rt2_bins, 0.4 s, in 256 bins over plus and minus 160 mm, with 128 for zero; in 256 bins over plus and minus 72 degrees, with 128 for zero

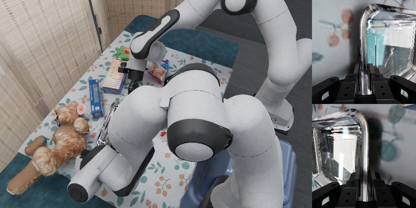R 579 47 41, -20 70 -68, 18 -65 -73, 11. L 502 307 41, 20 -70 -68, 19 -66 73, 11. Camera 154 593 981, 27 -51 -81, -88 -48 1

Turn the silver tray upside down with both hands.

0 128 126 185 154 135 129 255 127 129 185 102 120 129 255
